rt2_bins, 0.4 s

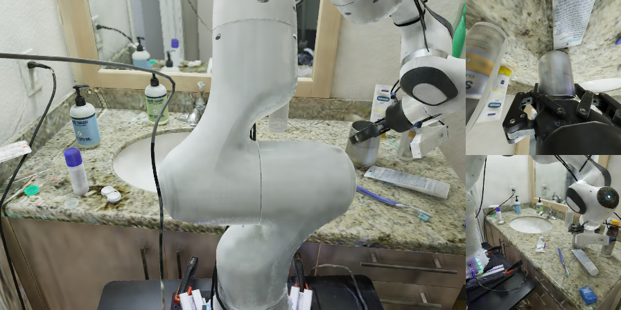R 483 -334 81, 56 42 -71, -60 80 0, 89. Camera -402 46 577, 85 -3 -53, -3 -100 0

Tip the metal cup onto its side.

0 128 127 127 127 128 128 12
